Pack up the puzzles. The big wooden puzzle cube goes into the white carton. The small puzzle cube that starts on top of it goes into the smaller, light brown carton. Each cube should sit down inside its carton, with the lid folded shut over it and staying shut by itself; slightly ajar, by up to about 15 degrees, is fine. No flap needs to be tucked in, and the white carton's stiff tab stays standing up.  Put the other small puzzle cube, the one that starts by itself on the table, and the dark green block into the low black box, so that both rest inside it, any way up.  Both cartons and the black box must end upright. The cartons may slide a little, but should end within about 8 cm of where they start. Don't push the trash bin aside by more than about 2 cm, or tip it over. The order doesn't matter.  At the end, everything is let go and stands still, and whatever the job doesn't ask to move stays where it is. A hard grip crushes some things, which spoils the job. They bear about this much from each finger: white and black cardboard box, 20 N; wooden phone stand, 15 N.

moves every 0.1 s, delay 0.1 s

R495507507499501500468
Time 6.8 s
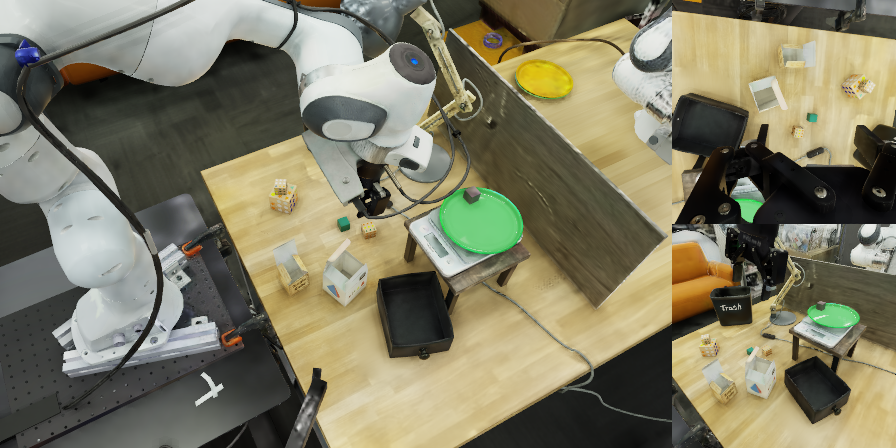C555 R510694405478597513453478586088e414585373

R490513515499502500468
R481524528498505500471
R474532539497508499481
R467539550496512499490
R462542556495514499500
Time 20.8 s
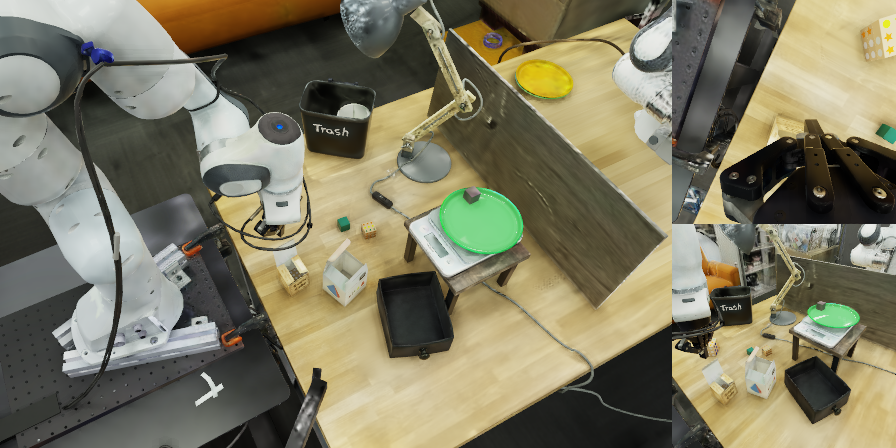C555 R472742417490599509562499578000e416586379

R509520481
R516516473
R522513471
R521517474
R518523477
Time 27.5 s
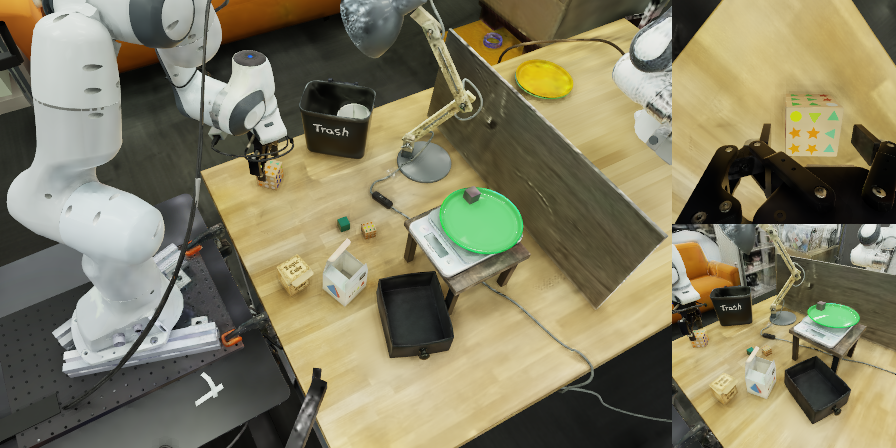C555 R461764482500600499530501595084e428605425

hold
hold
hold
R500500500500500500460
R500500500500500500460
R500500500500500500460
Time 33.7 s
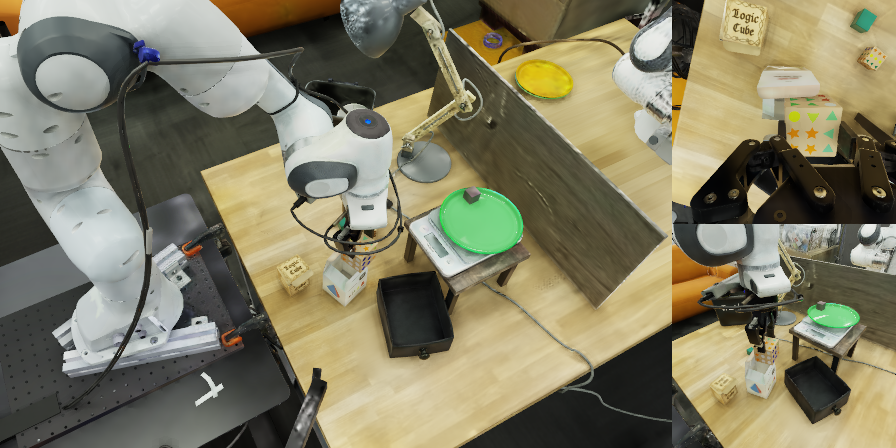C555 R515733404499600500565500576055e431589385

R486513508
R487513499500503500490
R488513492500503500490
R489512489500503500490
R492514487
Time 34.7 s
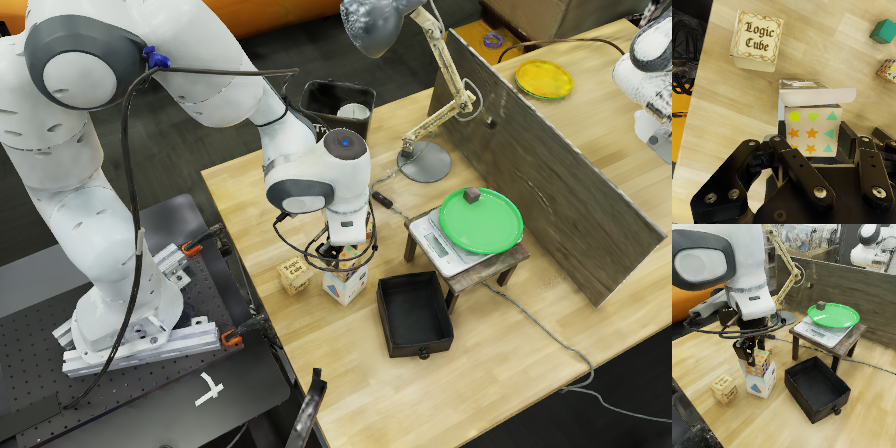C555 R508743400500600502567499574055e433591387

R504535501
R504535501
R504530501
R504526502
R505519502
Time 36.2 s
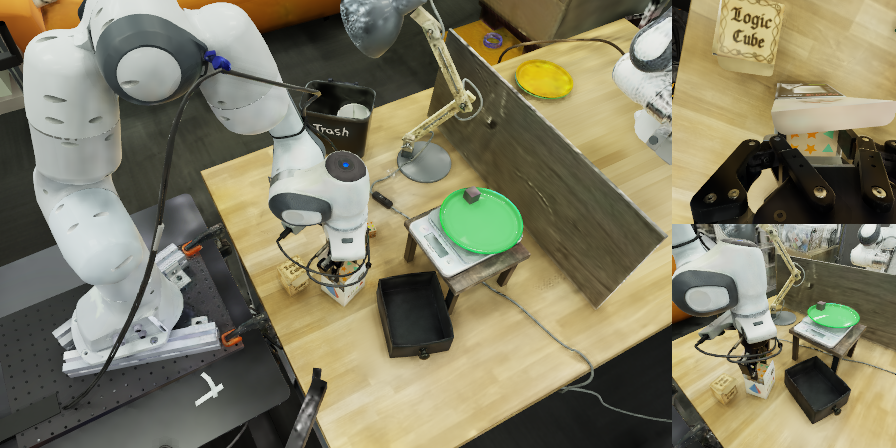C555 R509756400500600500567500575055e444597395

hold
R498498500
R498498500
R498498500
R498498500
R498498500
R498498500
R498498500
R498498500500500500514
R498498500500500500513
R498499500500500500513
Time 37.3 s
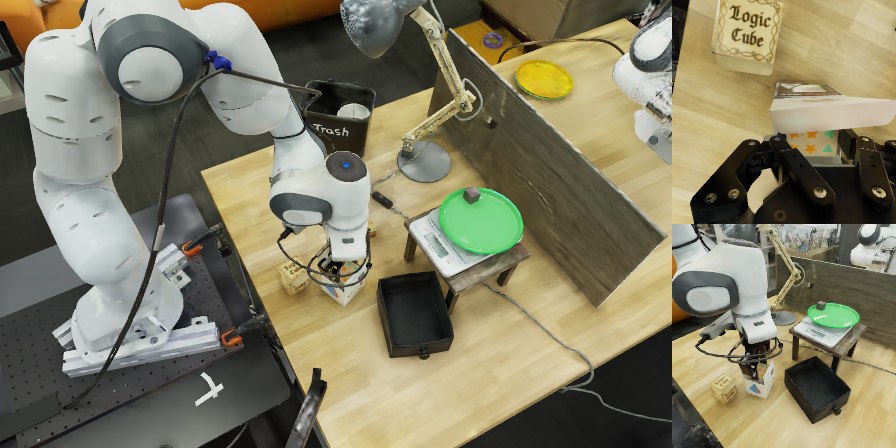C555 R509756400500600500567500575061e445597395

R498499500500500500507
R498500500
R498500499
hold
hold
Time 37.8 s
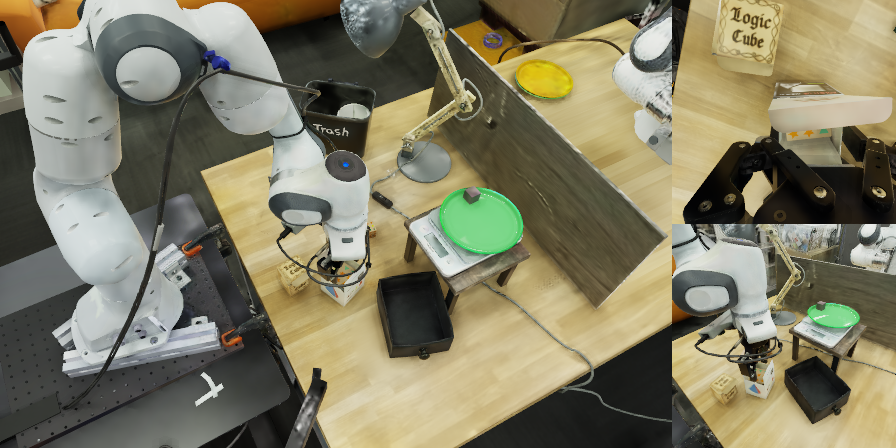C555 R508755400500600500567500575068e444597395

hold
hold
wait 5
R500488500500500500460
R500477501500500500460
R499459502500500500460
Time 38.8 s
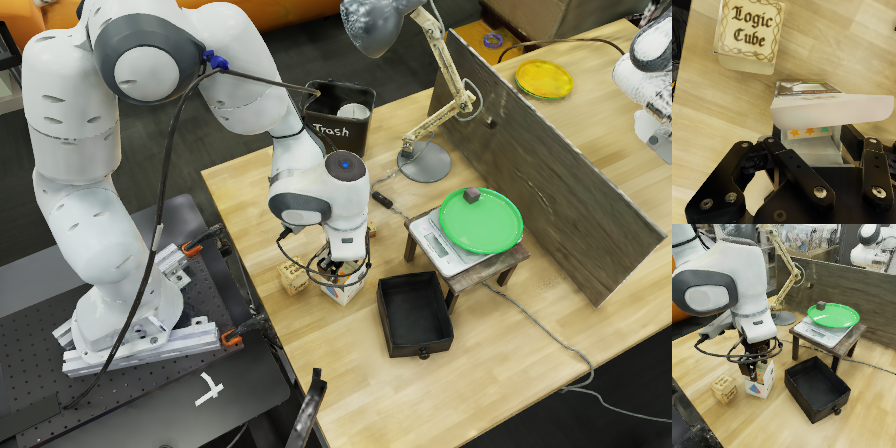C555 R509754400500600500566500575055e441595393

R497445503500501501460
R491443506501502501460
R486447509501502500464
R474463517501502500473
R465477524501502500483
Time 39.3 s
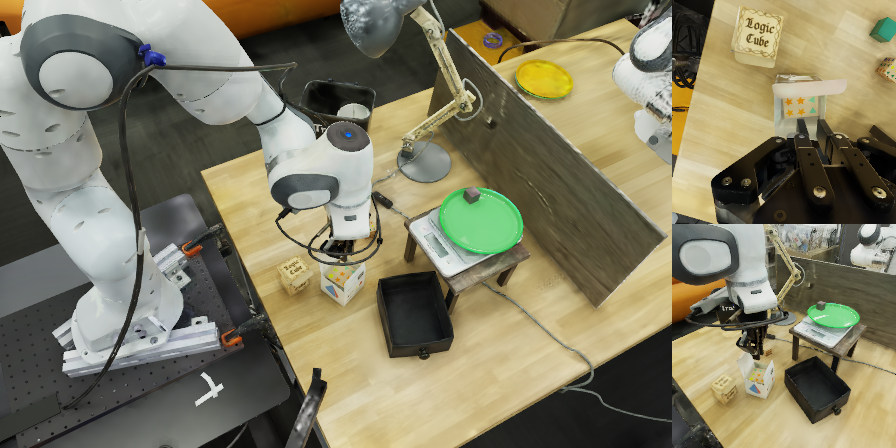C555 R508736402500600499565500576007e429589384

R461491528501502500493
R460498530
R471510523
R482519516
R498525505
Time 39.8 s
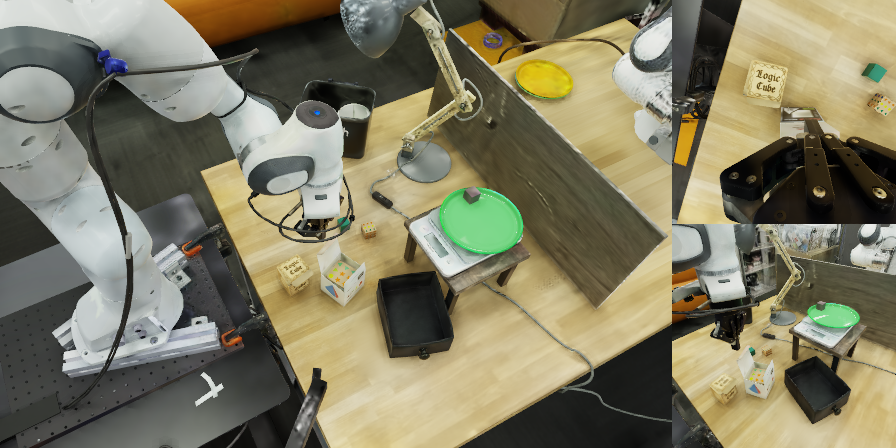C555 R494736411498600500565501576000e422587379

R508528498
R521524490
R531518483
R538516479
R542516476
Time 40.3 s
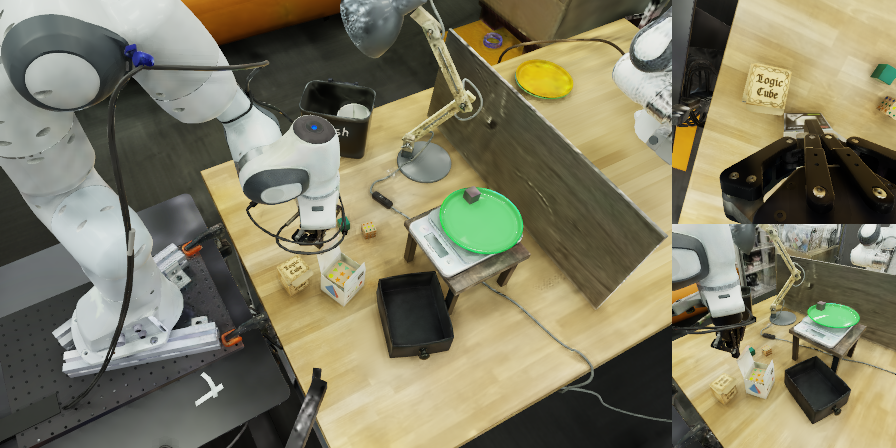C555 R496742408499600501567500574000e428588384

R539522478
R534528481
R528531487
R523532492
R519529496
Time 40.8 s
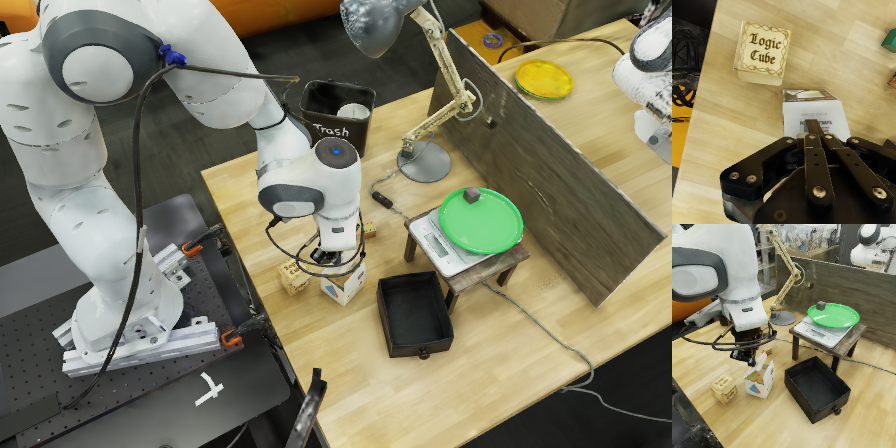C555 R505748401499600501567500574000e436592390

R516526498
R514519499
R512513500
R511509500
R510507501
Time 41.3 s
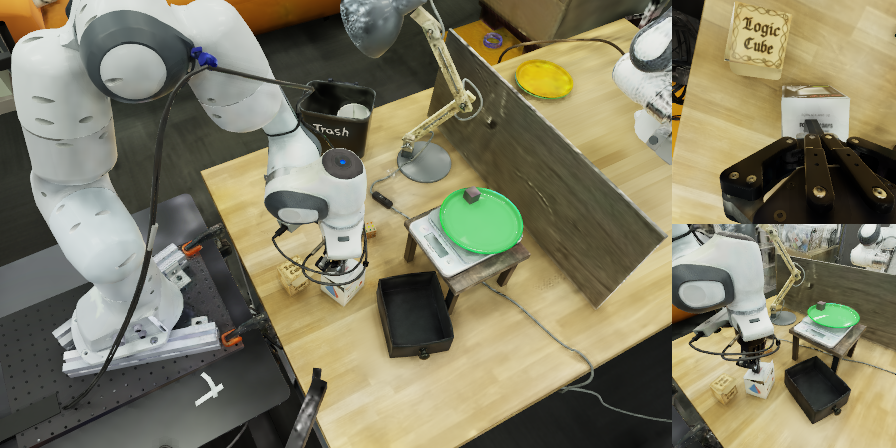C555 R506753400499600500567501574000e441595394

R510506501
R509506501
R508506500
R505506500
R503504500
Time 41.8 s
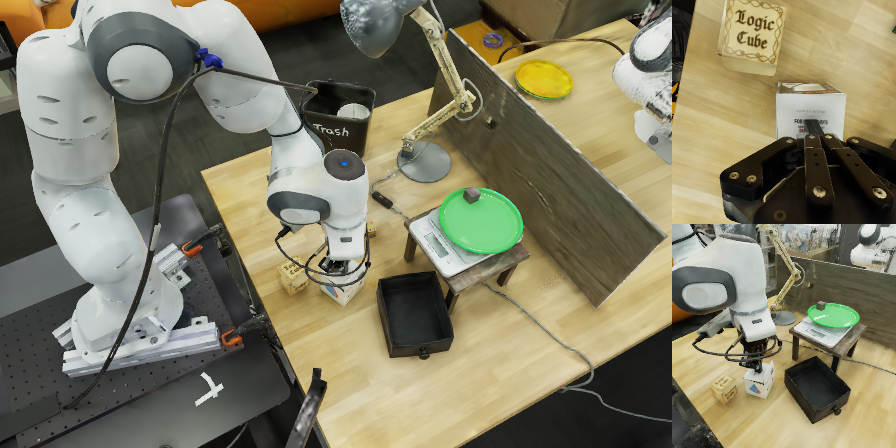C555 R508754400500600500567500574000e443596394

hold
hold
hold
hold
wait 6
R499489500500500500540
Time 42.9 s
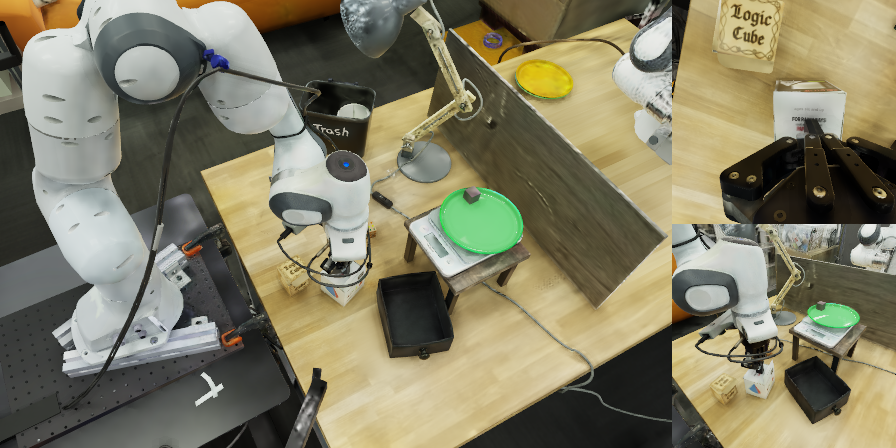C555 R509755400500600500567500574000e443596395

R499479500500499500540
R499473511500494500540
R497470522500490501540
R495471540500481502533
R494473551499473502524
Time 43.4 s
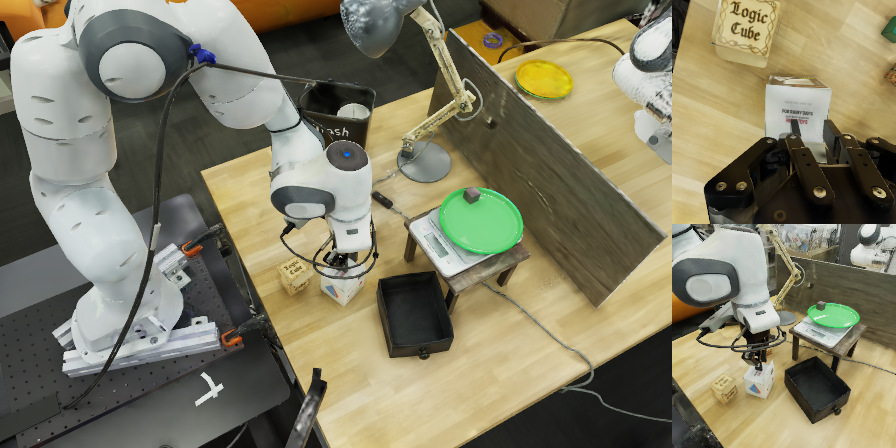C555 R511749405502600501558498581039e440595394

R495480556499466502514
R496487556499462502505
R497498553498460502500
R498506549497458502500
R498521546497458502500
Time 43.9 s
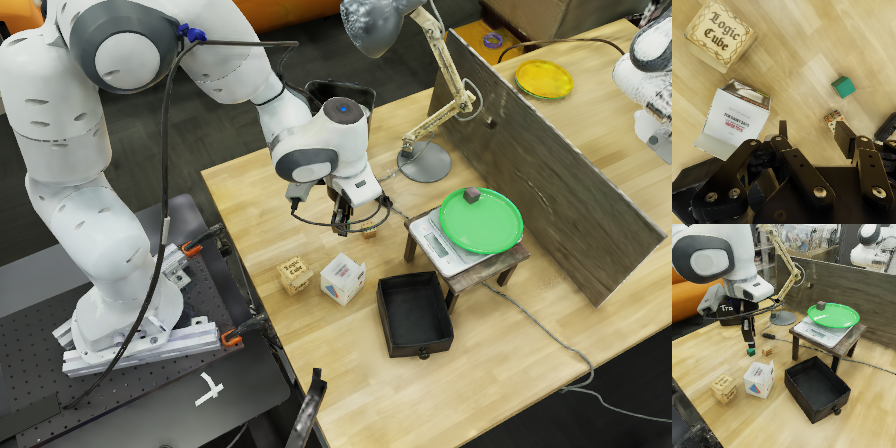C555 R510744428502600503515497599053e437594397

R499534543496458502500
R500547535496462502500
R504555529497466501500
R507553517498477500500
R508548508498486500500
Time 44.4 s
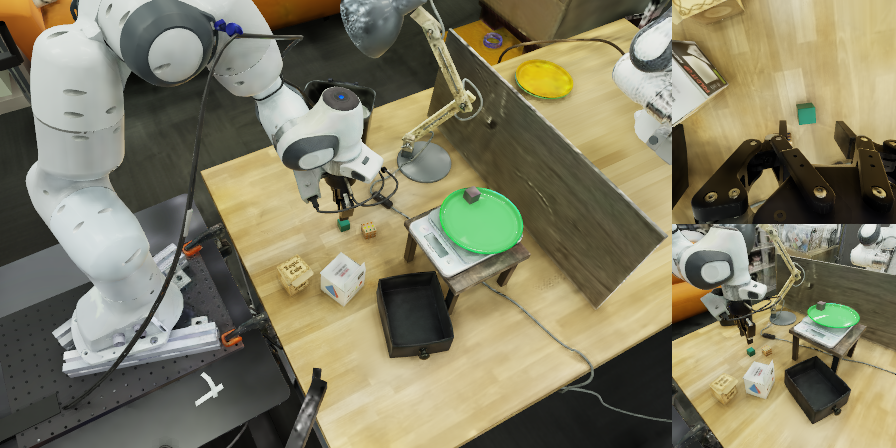C555 R507757442500600501469499595053e444601405

R508533502498493500500
R507518501499496500500
R506508501
R504502501
R503501500
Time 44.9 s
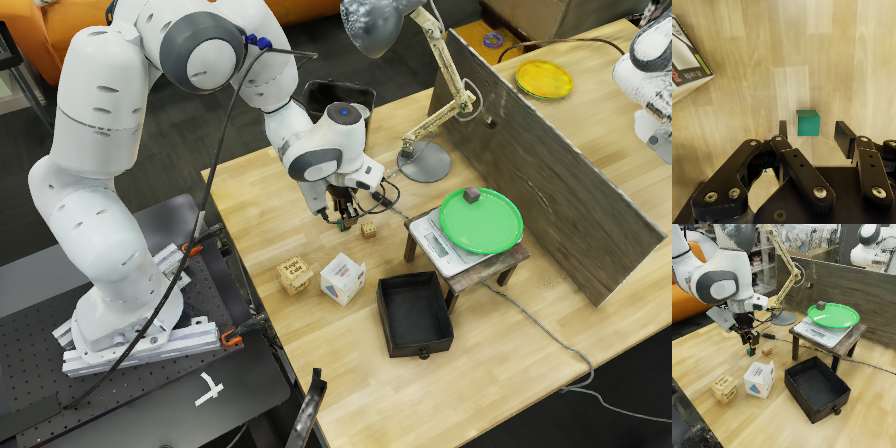C555 R509765443499600500464499593053e450607410

R502501500
hold
hold
R500502499
hold
